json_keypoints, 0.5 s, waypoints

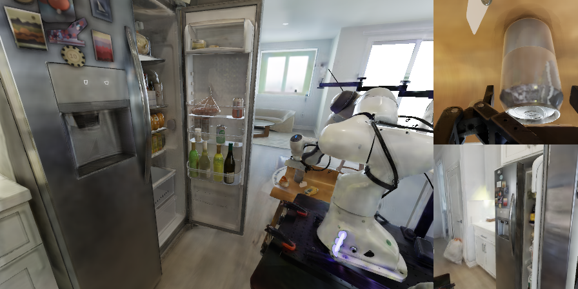R 256 -708 689, -10 -55 -83, 99 -17 0, 85. Camera 80 633 1254, 55 -78 -30, -81 -58 2
{"arm": {"points": [267.5, -642.4, 788.2, 204.3, -699.3, 688.6, 307.7, -717.3, 688.5]}}

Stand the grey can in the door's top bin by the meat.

{"arm": {"points": [269.1, -641.9, 790.4, 233.2, -705.2, 692.2, 278.9, -713.5, 691.8]}}
